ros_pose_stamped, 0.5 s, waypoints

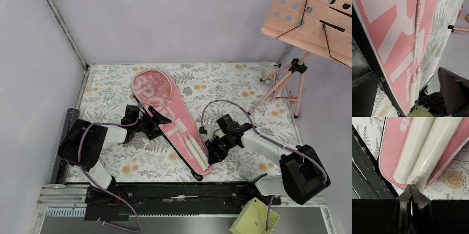R 136 -123 47, -10 61 -79, 71 -51 -49, 0. L 309 84 46, 49 -68 -54, 30 -45 84, 85. Camera -175 -1 955, 51 3 -86, 1 -100 -3
right_pose: {position: {x: 0.1356, y: -0.1227, z: 0.0465}, orientation: {x: -0.867, y: -0.378, z: -0.080, w: 0.316}}
right_gripper: {position: 0.0000}
left_pose: {position: {x: 0.3092, y: 0.0835, z: 0.0455}, orientation: {x: 0.838, y: 0.262, z: 0.151, w: 0.454}}
left_gripper: {position: 0.0853}

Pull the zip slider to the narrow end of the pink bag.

right_pose: {position: {x: 0.1330, y: -0.1303, z: 0.0347}, orientation: {x: -0.874, y: -0.378, z: -0.068, w: 0.299}}
left_pose: {position: {x: 0.2693, y: 0.0548, z: 0.0445}, orientation: {x: 0.833, y: 0.275, z: 0.144, w: 0.458}}
left_gripper: {position: 0.0861}
